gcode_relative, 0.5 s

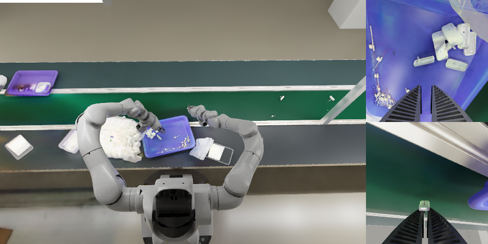R 753 -101 33, 70 37 -61, -47 89 0, 7. L 546 82 56, 11 -41 -91, 89 44 -9, 19. Camera -183 -16 1326, 53 -2 -85, -2 -100 1

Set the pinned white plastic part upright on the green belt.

T1 G91 G1 X0.0 Y0.2 Z0.0 A-0.1 B0.0 C0.1 S0.0
T2 G91 G1 X-16.7 Y10.9 Z1.0 A9.1 B-2.1 C-31.1 S19.7
